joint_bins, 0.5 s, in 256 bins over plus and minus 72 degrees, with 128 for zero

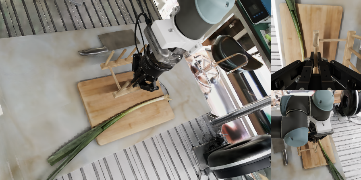R joints -10 -76 83 -97 -90 81, 597 1 152, 0 0 -100, -100 -1 0, 10. Camera 790 -390 759, -23 51 -83, 41 82 40

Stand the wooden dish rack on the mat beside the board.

150 130 126 128 128 145 0
